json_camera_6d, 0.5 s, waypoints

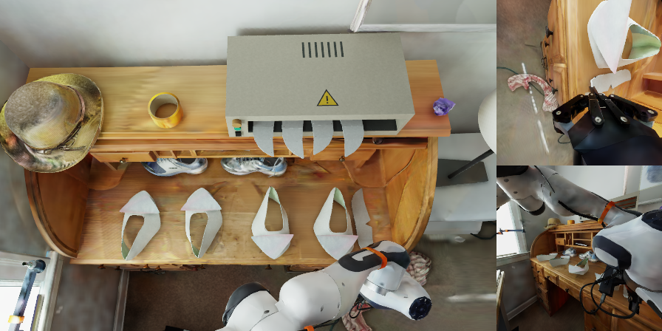R 439 314 1221, -4 -17 98, -1 -98 -17, 3. Camera 1435, -2 -34 -94
{"arm": {"position": [0.439, 0.314, 1.221], "rotation": [-0.999, 0.017, -0.035, -0.011, -0.985, -0.174], "gripper": 0.003}}

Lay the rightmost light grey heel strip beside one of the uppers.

{"arm": {"position": [0.440, 0.316, 1.219], "rotation": [-0.999, 0.019, -0.029, -0.014, -0.986, -0.167], "gripper": 0.022}}
